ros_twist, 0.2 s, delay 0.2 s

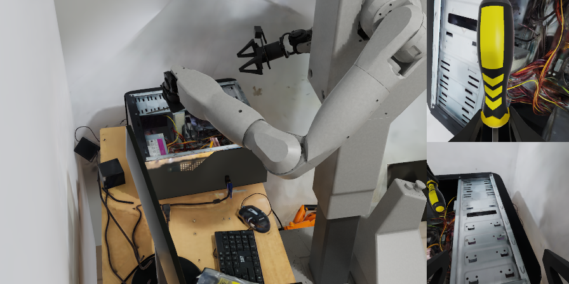R 291 -333 276, 93 -12 -35, -13 -99 1, 89. L 541 -191 218, -1 -55 -84, -29 80 -52, 25. Camera 710 1478 1378, -14 -78 -62, -98 17 0

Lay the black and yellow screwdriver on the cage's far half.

right_twist: {linear: {x: 0.000, y: 0.000, z: 0.000}, angular: {x: 0.00, y: 0.00, z: 0.00}}
right_gripper: {position: 0.089}
left_twist: {linear: {x: 0.043, y: -0.120, z: -0.007}, angular: {x: -0.02, y: 0.05, z: -0.04}}
left_gripper: {position: 0.000}
